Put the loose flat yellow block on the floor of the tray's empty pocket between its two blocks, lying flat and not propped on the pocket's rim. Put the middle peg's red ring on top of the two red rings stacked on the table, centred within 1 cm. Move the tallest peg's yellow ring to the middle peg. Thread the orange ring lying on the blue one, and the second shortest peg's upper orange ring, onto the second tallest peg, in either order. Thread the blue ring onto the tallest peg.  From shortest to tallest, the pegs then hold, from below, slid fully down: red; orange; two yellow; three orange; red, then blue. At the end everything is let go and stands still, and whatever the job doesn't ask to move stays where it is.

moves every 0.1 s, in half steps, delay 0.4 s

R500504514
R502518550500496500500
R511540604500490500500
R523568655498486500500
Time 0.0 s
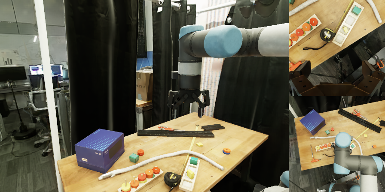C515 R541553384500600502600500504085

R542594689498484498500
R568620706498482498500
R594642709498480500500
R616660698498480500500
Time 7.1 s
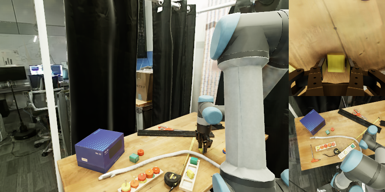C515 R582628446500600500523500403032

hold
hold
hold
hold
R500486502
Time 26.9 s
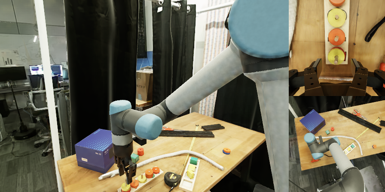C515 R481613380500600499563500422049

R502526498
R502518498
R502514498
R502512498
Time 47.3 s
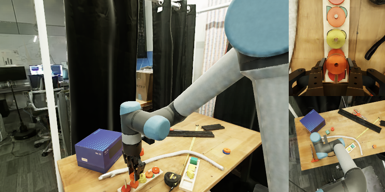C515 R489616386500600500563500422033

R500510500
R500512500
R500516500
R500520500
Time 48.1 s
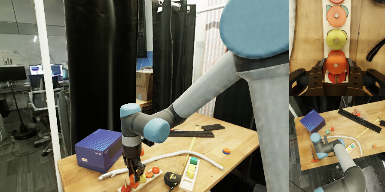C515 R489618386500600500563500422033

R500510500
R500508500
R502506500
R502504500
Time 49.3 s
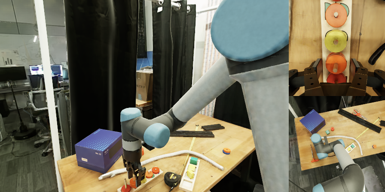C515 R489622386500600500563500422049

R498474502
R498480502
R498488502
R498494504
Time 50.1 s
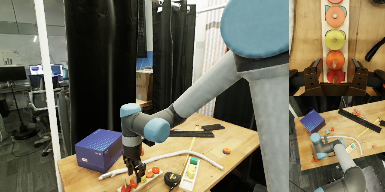C515 R489618386500600500563500422049

hold
hold
hold
R506500502
R518498515500498500500
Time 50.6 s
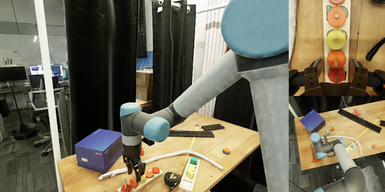C515 R489617386500600500563500422049

R539498529500494500500
R559496544500490500500
R578496552500486500500
R594494557500484500500
R608496557500480500500
R618496556500480500500
R624496552500478500500
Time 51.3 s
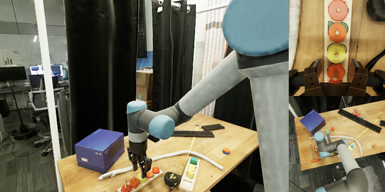C515 R496616392500600500566500425049

R627498544500478500500
R625498536500478500500
R619500526500480500500
R612500517500480500500
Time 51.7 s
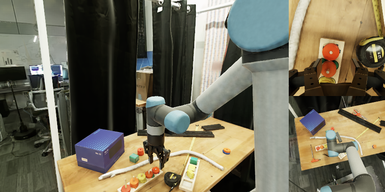C515 R516615402500600500575500434049

R602504509500482500500
R588504505500484500500
R572504500500488500500
R552502498500490500500
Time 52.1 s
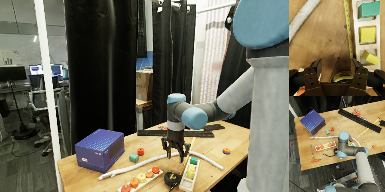C515 R538615409500600500583500445049

R532502497
R514502498
R504502498
hold
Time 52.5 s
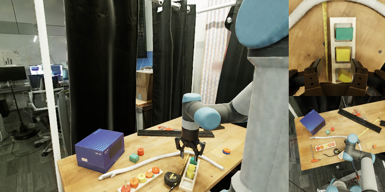C515 R554615410500600500588500453049

hold
hold
hold
hold
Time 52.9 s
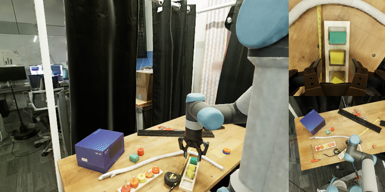C515 R556615410500600500589500454049

R502510500506500496492
R502518502510500494492
R500524500512500492492
R498518500510500494500
R498516498510500494500
R498516500512500494500
R498518498512498494500
R498516498510498494500
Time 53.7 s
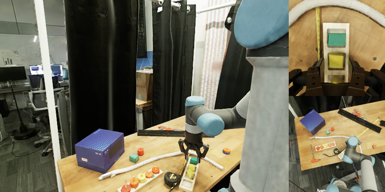C515 R557618410503600506589500454041

R498514498508500494500
R498510498504500496500
R498510498
R498510498
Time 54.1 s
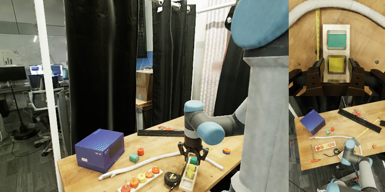C515 R557621410507599514589500454041

R498512498
R498510498
R498510498
R498508498
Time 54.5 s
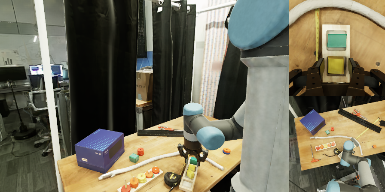C515 R557622410509598517589500455041

R498508498
R498506498
R498504498
R498502498
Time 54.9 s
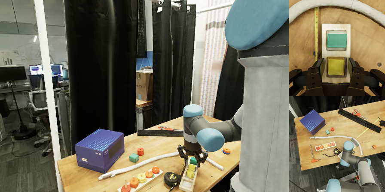C515 R557624410509598517589500455041

hold
hold
hold
hold
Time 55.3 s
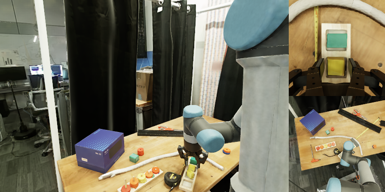C515 R557625410509598517589500455041

hold
hold
R498500500500500500495
R500500500500500500495
R500500500500500500494
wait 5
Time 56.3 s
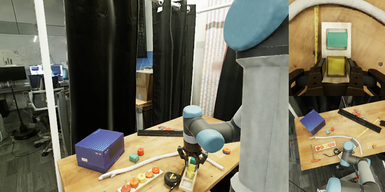C515 R557625410509598516589500455035

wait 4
R500500500500500500466
R500500500500500500466
R500500500500500500467
R500496498500500500472
R500498500500500500472
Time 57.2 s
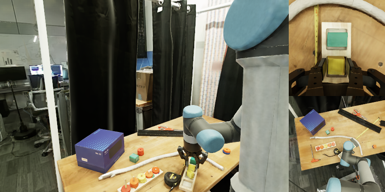C515 R557625410509598516589500455034

R500496500502500500472
hold
hold
hold
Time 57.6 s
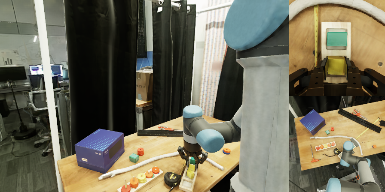C515 R557624410509598516589499455028

hold
R500496498494500504490
R500492500488500506490
R500488500480500511490
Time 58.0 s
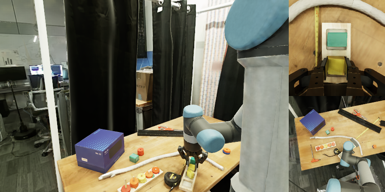C515 R557624410509598517589500455028

R500490502474500513490
R500494502469500517490
R500498504470500515490
R502500504482500509490
R502498504492500504490
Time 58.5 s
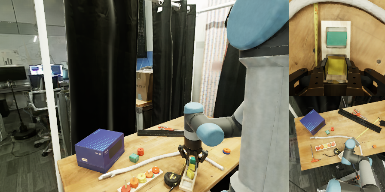C515 R557623409504600508589500455028

hold
hold
hold
hold
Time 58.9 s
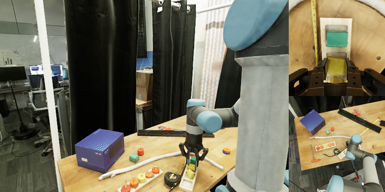C515 R557623409497600492589499455028

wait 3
R500504500
R500506498502496500490
R500510498
R500510496
R500510496
R500508496
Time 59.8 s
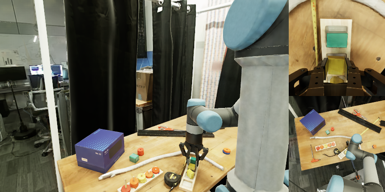C515 R557623410496600492589500455028

R500506496
R500504496
R500504496498500500514
R500502496498500500510
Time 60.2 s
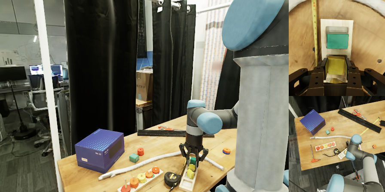C515 R557624410496600493590500456028

R500502496498500500510
R500500498
R500492500
R500484500
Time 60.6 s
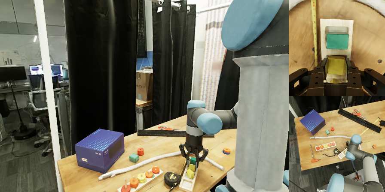C515 R557624410496600492590500456031

R498458500510500496511
R498438500518500491511
R498450500516500492511
R500478500506500496500
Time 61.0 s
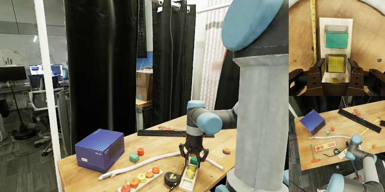C515 R557624409496600492590500456038

hold
hold
hold
hold
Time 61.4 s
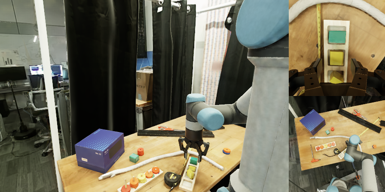C515 R557616409500600500590500456049

R512498512500504500500
R545496547500514500500
R593494591500526500500
R644494622500536500500
R686496630500542500500
R712498619500544500500
R713502593500542500500
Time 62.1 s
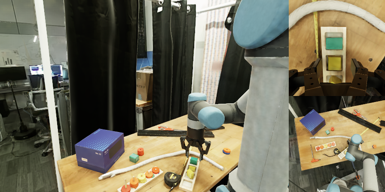C515 R562615414500600500588500452049

R684504564500534500500
R625504534500522500500
R558502514500510500500
R516500502
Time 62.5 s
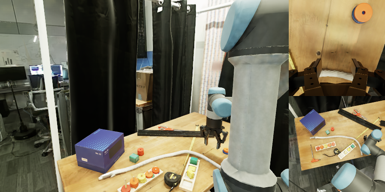C515 R595615436500600500572500431049

hold
hold
hold
R500512500
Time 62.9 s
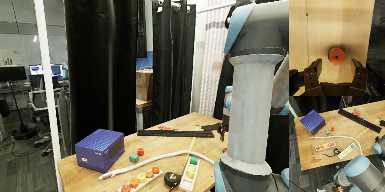C515 R615615442500600500563500422049

R500524500
R498534498
R498528498
R498528496
R498530498
R498534498
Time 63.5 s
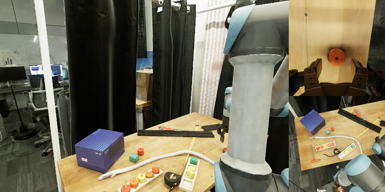C515 R615617442500600500562500422049

R498526498
R498518496
R498514496
R498510498
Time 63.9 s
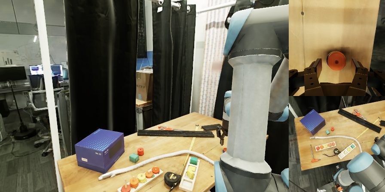C515 R615622442500600500562500422049

R498506498
R498502498500500500496
hold
R498500498500500500493
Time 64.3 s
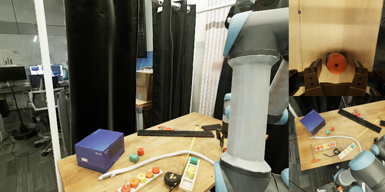C515 R615625442500600500562500422049

hold
R498500498500500500460
R498500500500500500460
R500498500500500500460
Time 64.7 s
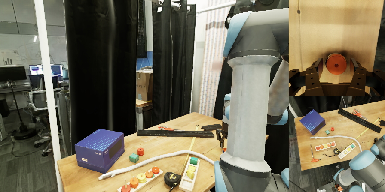C515 R615626442500600500562500422045

R500500500500500500467
R500500500500498500467
R500500500500500500467
hold
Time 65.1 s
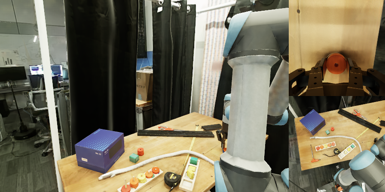C515 R615626442500600500562500422033

hold
hold
hold
R500488500
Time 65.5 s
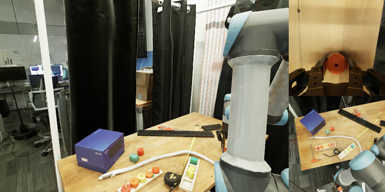C515 R615626442500600500562500422033

R500476500
R500446502
R500428502
R502444502
R502476502
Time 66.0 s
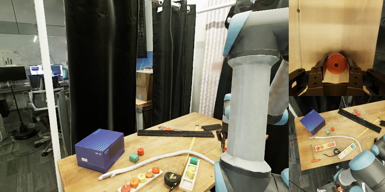C515 R615625442500600500562500422033

R502496504
R502498502
R502498502
hold
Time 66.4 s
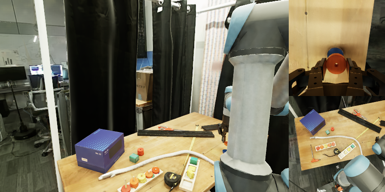C515 R615615442500600500562500422033

hold
R490500502
R466498507
R426498512
R386498513
R348500507
R320500499
R294500484
R279498465
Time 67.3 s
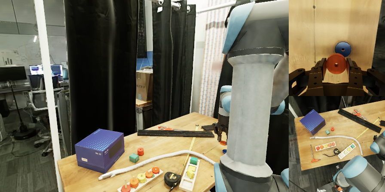C515 R607615443500600500562500422033

R268498441
R268500419
R273500395
R286500377
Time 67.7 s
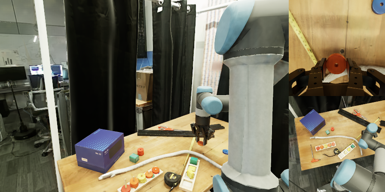C515 R573614442500600500562500422033

R304500364
R326500357
R352500357
R380500364
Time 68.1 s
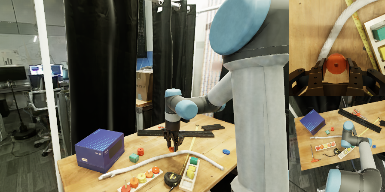C515 R531614427500600500562500422033

R408502383
R435502408
R462502443
R485502476
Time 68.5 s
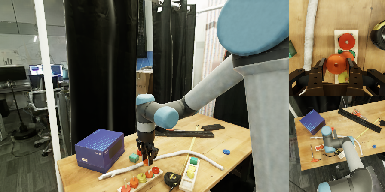C515 R501613401500600500562500422033

R496502494
hold
hold
hold
